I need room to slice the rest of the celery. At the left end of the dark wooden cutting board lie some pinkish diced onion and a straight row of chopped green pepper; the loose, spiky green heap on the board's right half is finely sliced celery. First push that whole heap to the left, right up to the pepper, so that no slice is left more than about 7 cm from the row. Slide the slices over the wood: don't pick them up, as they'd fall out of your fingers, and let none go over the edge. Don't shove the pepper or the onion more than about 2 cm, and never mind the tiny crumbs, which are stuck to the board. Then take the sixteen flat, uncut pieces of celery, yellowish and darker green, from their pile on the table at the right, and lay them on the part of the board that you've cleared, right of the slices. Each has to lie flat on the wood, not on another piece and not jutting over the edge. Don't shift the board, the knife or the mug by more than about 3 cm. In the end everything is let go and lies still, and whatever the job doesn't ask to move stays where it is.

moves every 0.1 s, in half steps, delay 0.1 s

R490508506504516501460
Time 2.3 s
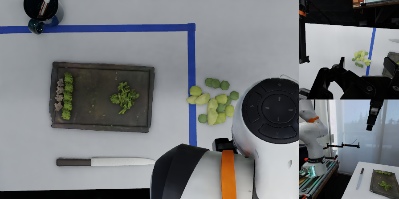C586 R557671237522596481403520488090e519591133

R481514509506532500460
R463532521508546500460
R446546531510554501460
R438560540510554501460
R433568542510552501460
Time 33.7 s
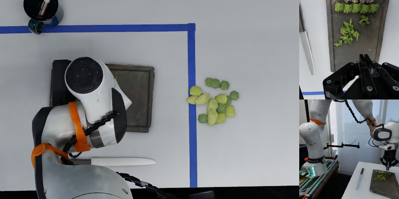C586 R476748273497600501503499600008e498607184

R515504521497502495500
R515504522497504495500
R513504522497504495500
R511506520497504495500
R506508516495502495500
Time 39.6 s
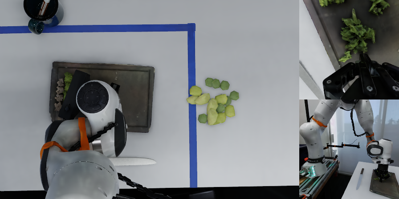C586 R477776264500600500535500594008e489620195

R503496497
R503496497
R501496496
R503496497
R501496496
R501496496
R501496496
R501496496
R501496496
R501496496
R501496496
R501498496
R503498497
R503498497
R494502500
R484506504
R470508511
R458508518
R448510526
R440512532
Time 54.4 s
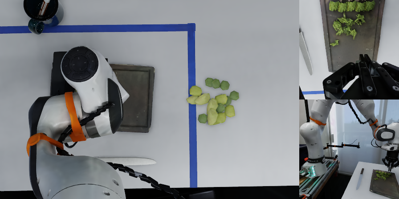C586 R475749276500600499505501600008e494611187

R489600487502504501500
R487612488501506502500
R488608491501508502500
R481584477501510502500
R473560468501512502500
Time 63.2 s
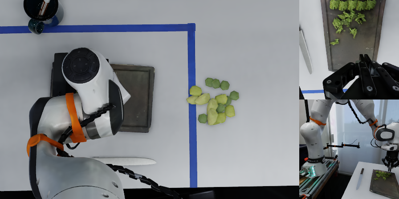C586 R476749276500600500504500600008e494610186

hold
hold
hold
hold
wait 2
R497530495500504500500
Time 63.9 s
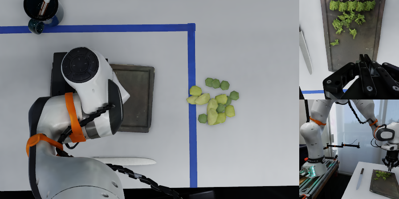C586 R476748276500600500505500600008e494610186

R494558490
R493586486500506500500
R493606486502508501500
R493612488504508501500
R494602490503508503500
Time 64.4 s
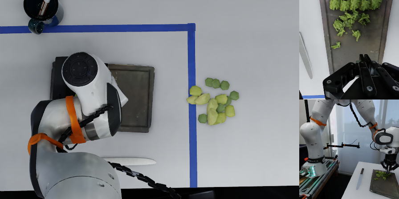C586 R475757274501600498507502600008e492613189

R496586493503508503500
R494564490503510503500
R492548490503512503500
R490536489505512503500
R490528489506512502500
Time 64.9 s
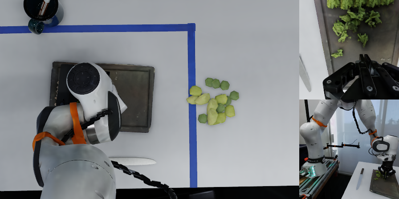C586 R474770271501600498511502599008e489620194

R496526493506508502500
R499528496504506501500
R501530498
R500530500
R499530502
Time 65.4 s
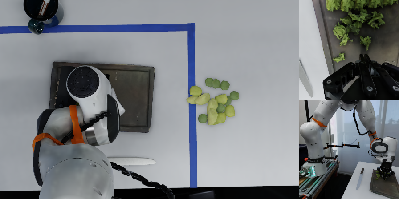C586 R473773269500600498514502599008e488621195

R499526504
R501522504
R500518506
R500514508
R500514508
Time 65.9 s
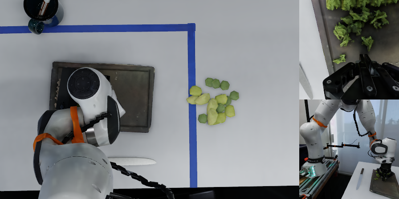C586 R473775269501600497515502599008e487622196

R500514508
R501512504
R499510502
R499504502
hold
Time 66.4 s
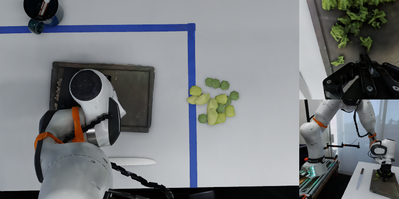C586 R473777269500600499517501599008e487623197

hold
hold
hold
hold
hold
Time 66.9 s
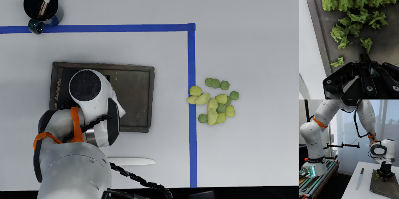C586 R472777270500600500516500599008e486623197

hold
hold
R490502499
R477506502
R458508503
R445510506
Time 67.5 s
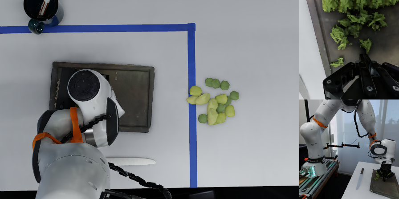C586 R471776270500600500515500599008e486624196

R440510507
R440510509
R452506508
R463504509
R478502507
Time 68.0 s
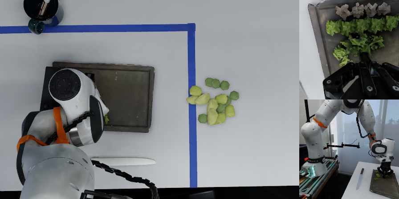C586 R460777271499600501513499599008e481626196

R486502505499506498500
R498494501499506498500
R505486497
R519462499496502499500
R529440501496498499500
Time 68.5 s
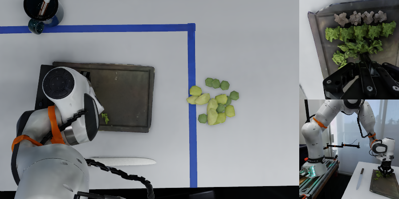C586 R458776273500600502514499599008e480626195

R554416506496494499500
R577402508496492499500
R576394501496492499500
R570394492496492499500
R556394484496492499500
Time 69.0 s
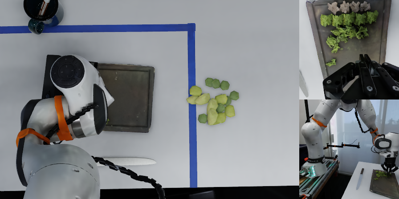C586 R467763278500600502511498599008e485619192

R547396479496492499500
R539426477496492499500
R537454479496490499500
R533480478496492499500
R526492478495494497500
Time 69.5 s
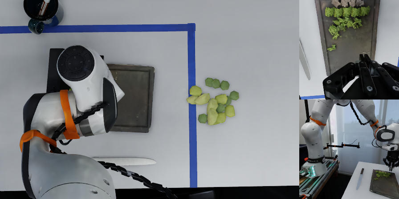C586 R473749279499600502507498600008e491611187

R520496480495496497500
R515494481
R514494485
R514494485
R512492487
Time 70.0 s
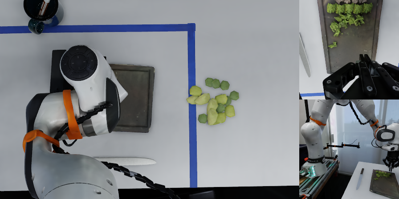C586 R475749278500600500505500600008e492611186

R505492489
R500494492
R497496495
R497500497
hold
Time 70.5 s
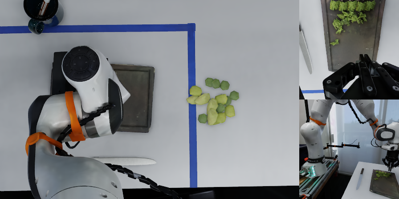C586 R476748276500600499504501600008e493610186

hold
hold
hold
R501502504
hold
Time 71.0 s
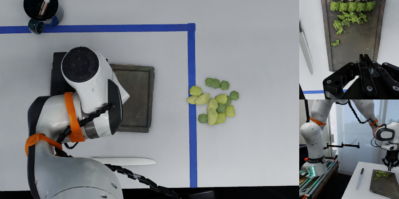C586 R476748276500600499505501600008e493610186

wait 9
R502530494
R502558484502502501500
R504580476
R502596468502506501500
R499600465501506502500
R496596466501508504500
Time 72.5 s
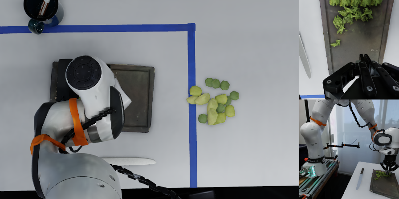C586 R477759273502600500506500600008e491613189

R500570446501508504500
R504544429501510504500
R507520419501510504500
R506504423501510504500
R504500431501510504500
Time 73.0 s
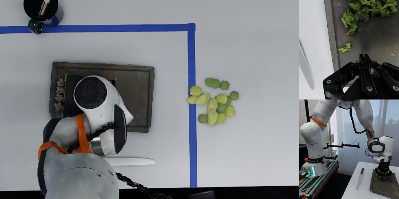C586 R478772264502600499509501600008e489617192

R500498438503510503500
R498498446503510503500
R498498452501508502500
R498496462501508502500
R497496472501506502500
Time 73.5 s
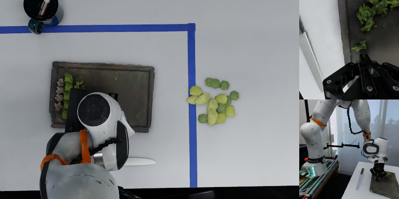C586 R479774255502600499513501599008e489616191

R497500481503504505500
R494504484503504505500
R495506486
R499508489
R502508492
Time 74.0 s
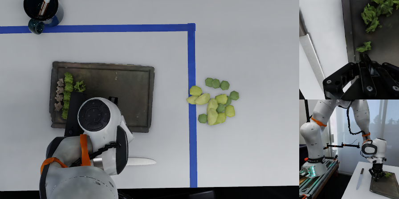C586 R479775253501600499515501599008e489616191

R503508495
R502506494
R501504496
R501502496
R501502496
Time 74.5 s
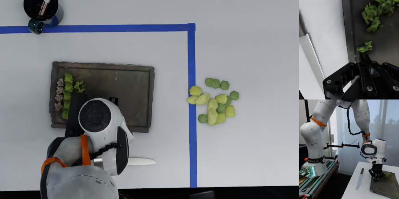C586 R479776253501600499515501599008e489617191

R502502494
R502502494
hold
hold
hold
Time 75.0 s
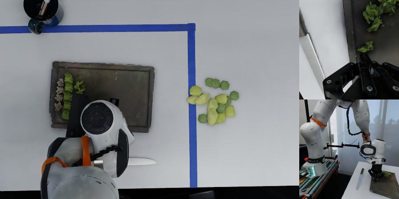C586 R479777252500600500516500599008e489617191

hold
R489502503
R480504505
R463506507
R451506512
R438508517
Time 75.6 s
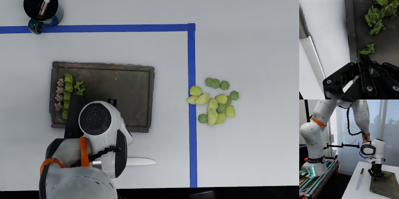C586 R477777252499600500514500599008e488617191

R429508517
R432508515
R436506514497504497500
R449504514497504497500
R462502513497504495500
